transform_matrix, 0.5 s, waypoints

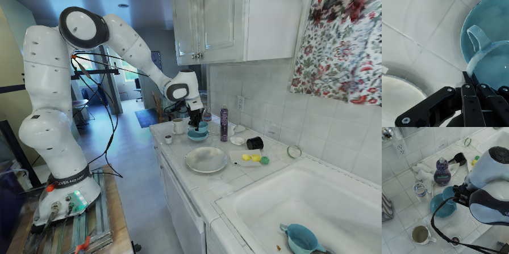R 619 32 117, 18 11 -98, 85 47 21, 3. Camera 158 -687 486, 47 80 -38, 85 -53 -7
matrix: -0.487 0.855 0.179 0.619 0.873 0.474 0.111 0.032 0.010 0.211 -0.977 0.117; gripper: 0.003

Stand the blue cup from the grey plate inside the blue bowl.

matrix: -0.487 0.858 0.162 0.641 0.873 0.478 0.096 0.080 0.005 0.189 -0.982 0.085; gripper: 0.000
